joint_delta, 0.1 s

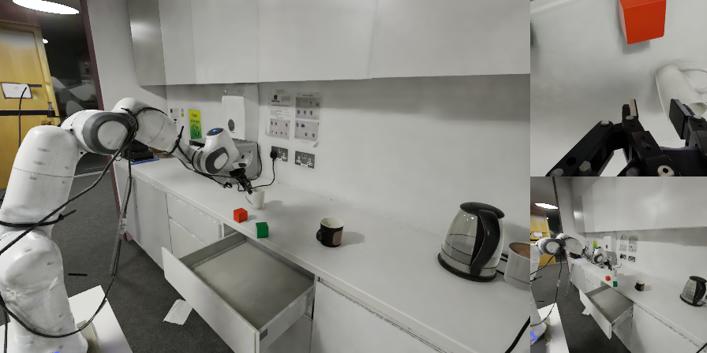R joints 8 22 1 -102 -1 156 23, 769 109 154, 53 6 -85, 18 97 18, 37. Camera 48 -762 578, 66 69 -30, 73 -69 1

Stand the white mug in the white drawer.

R501560507598473451448499
